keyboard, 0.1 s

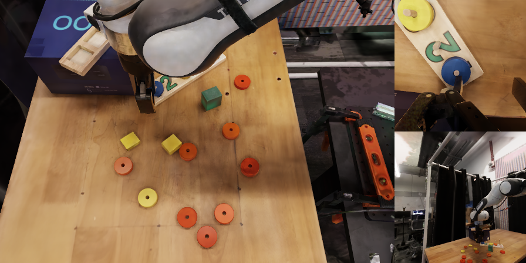R -96 513 339, 1 100 -2, 8 -2 -100, 59. Camera 552, 0 89 45, 100 0 0

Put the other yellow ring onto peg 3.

> f2 s24 q1
